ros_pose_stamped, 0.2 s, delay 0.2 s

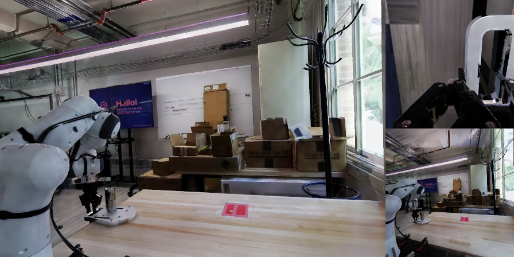R 555 364 26, -4 0 -100, 3 -100 0, 36. Camera -313 -539 501, 95 31 -5, 30 -95 -7
pose: {position: {x: 0.5547, y: 0.3637, z: 0.0257}, orientation: {x: 1.000, y: 0.013, z: -0.020, w: 0.002}}
gripper: {position: 0.0364}

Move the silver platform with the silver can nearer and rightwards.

pose: {position: {x: 0.5625, y: 0.3690, z: 0.0107}, orientation: {x: 1.000, y: 0.009, z: -0.002, w: 0.001}}
gripper: {position: 0.0366}
